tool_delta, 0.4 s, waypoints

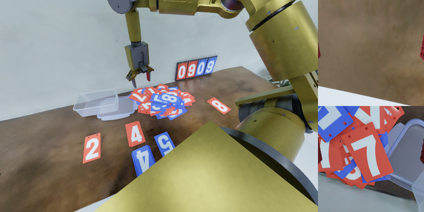R -96 370 491, -1 100 2, -77 1 -64, 82. L -609 452 37, 0 100 0, 81 0 58, 83. Base. Head -35 48. Camera 557, 0 75 66, 100 0 0

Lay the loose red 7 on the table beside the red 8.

R435494629502500458501 L500500500 B500500500 E500499
